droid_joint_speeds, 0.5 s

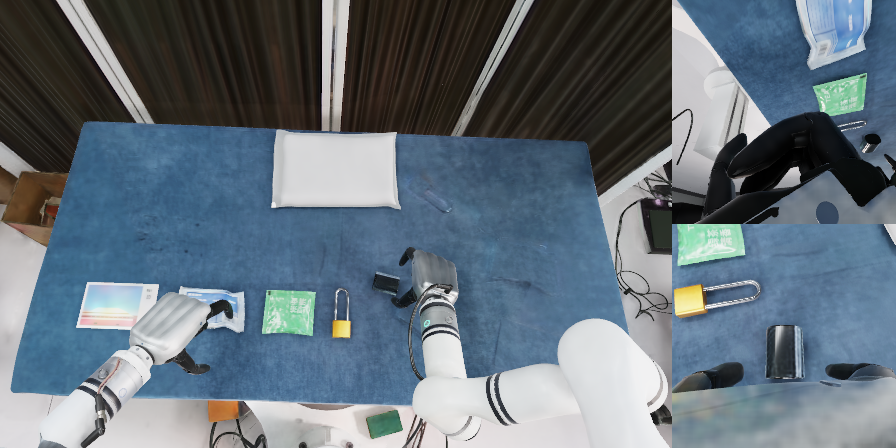R joints 73 -99 7 -96 5 81 -24, 431 -109 49, 12 60 -79, 98 -22 -2, 67, tips -20 84 130, -31 139 144, -33 83 89, -45 83 72, -61 80 64. L joints -39 -54 11 -125 67 57 16, 294 213 133, -16 -51 -84, 95 -32 1, 79, tips 4 80 135, 16 146 146, 23 84 90, 37 81 75, 53 79 68. Camera 199 32 885, 39 -1 -92, 4 -100 3

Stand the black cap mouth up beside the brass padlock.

[0.00, 0.00, 0.00, 0.00, 0.00, 0.00, 0.00, 0.38, 0.000, 0.000, 0.000, 0.000, 0.000, 0.000, 0.000, 0.000, 0.000, 0.000, 0.000, 0.000, 0.000, 0.000, 0.000, 0.19, 0.28, 0.15, 0.07, 0.52, 0.04, -0.35, 0.10, 0.000, -0.006, 0.004, -0.001, 0.006, -0.001, 0.000, 0.000, 0.000, 0.000, 0.000, 0.000, 0.000, 0.000, 0.000]
